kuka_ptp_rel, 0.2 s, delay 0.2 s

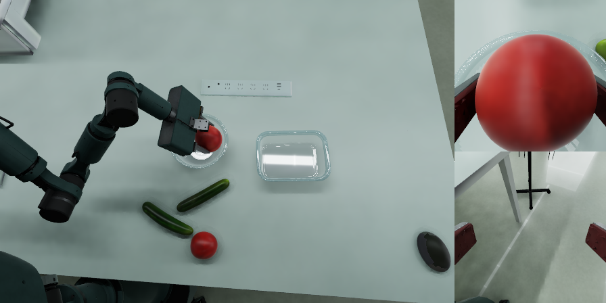R joints 74 -84 69 133 -20 -63 -157, 319 -413 106, 78 1 -62, -1 -100 -2, 86. L joints -102 -119 108 -122 18 106 26, 455 248 87, 42 -26 -87, -53 -85 0, 69. Camera 427 -43 762, 9 32 -94, 91 -42 -6

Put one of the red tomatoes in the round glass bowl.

L: PTP_REL {A1 1.03, A2 0.35, A3 -0.46, A4 0.99, A5 -0.49, A6 -2.11, A7 0.17}
L: GRIP(66.3)
